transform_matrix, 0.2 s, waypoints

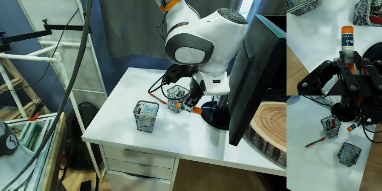R 615 67 133, 7 26 -96, 83 52 20, 26. Camera 308 -313 500, 23 79 -57, 96 -28 0
matrix: -0.554 0.830 0.066 0.615 0.813 0.521 0.262 0.067 0.183 0.199 -0.963 0.133; gripper: 0.026

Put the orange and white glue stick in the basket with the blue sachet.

matrix: -0.834 0.552 0.011 0.565 0.546 0.823 0.157 0.067 0.077 0.137 -0.988 0.172; gripper: 0.000
